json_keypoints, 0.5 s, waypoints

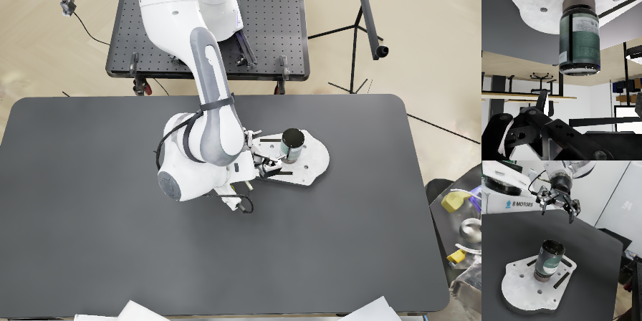R 518 164 184, -55 67 -50, -77 -64 0, 88. Camera 1031 79 1109, -45 0 -89, 0 100 0
{"arm": {"points": [584.9, 84.6, 244.3, 560.1, 199.1, 184.2, 476.8, 129.8, 184.1]}}

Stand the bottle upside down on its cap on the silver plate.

{"arm": {"points": [585.1, 85.1, 242.9, 560.2, 199.7, 183.1, 477.0, 130.3, 182.8]}}
